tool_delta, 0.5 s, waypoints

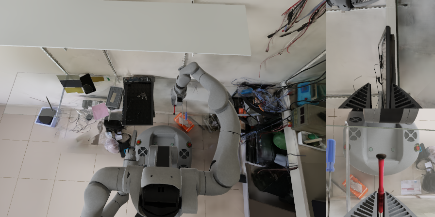R 83 1232 451, -11 98 -16, -99 -10 6, 8. L -191 1229 245, 11 0 99, -4 100 0, 30. Camera 1269, 0 95 32, 100 0 0

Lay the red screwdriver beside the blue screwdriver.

R500499512500500499492 L500500500500500500502
